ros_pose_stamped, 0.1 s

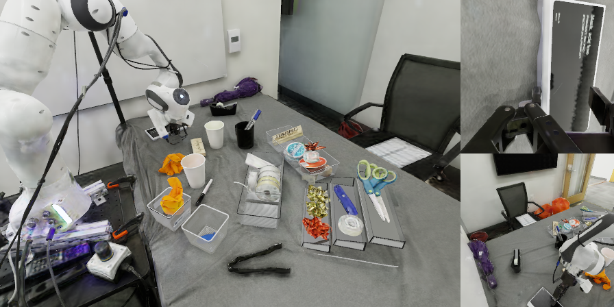R 427 428 31, -12 69 -71, -11 70 70, 56. Camera 256 -729 628, 33 75 -57, 90 -44 -7
pose: {position: {x: 0.4267, y: 0.4279, z: 0.0314}, orientation: {x: 0.076, y: -0.922, z: -0.378, w: 0.035}}
gripper: {position: 0.0555}

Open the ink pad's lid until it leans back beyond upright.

pose: {position: {x: 0.4274, y: 0.4280, z: 0.0323}, orientation: {x: 0.076, y: -0.921, z: -0.380, w: 0.034}}
gripper: {position: 0.0556}
